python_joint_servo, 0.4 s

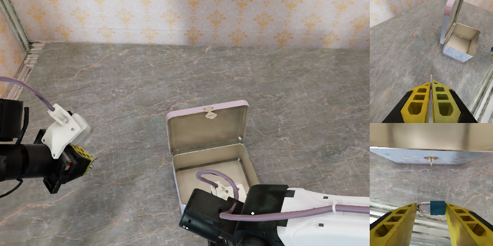R joints 71 82 48 -49 16 54, 122 -85 59, 28 3 -96, 28 -96 5, 47. L joints 0 50 37 -38 31 31, 230 205 152, 50 -54 -68, -72 -69 2, 0. Camera -98 -19 697, 62 6 -78, 7 -100 -2
right.servo_j([1.236, 1.424, 0.831, -0.849, 0.271, 0.936])
right.gripper.move(0.047)
left.servo_j([-0.008, 0.867, 0.638, -0.670, 0.536, 0.545])
left.gripper.move(0.000)

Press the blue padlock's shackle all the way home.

right.servo_j([1.242, 1.415, 0.703, -0.666, 0.286, 0.952])
right.gripper.move(0.037)
left.servo_j([-0.011, 0.858, 0.660, -0.652, 0.603, 0.565])
